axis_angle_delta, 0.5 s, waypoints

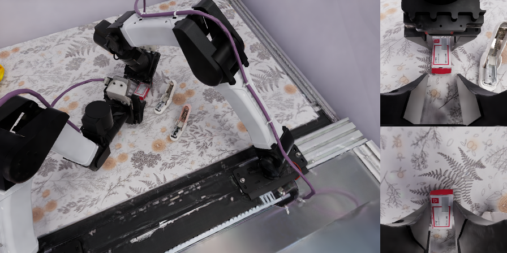R 414 -93 22, 30 -28 -91, -68 -73 0, 37. L 359 -42 23, 71 -68 -20, -69 -72 1, 49. Camera -124 -12 690, 43 -19 -88, -41 -91 0

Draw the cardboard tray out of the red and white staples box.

right gripper: 3.5
left position: 0.7 -0.7 -0.6; rotation: 0.80 0.48 0.35 0.3; gripper: 5.0
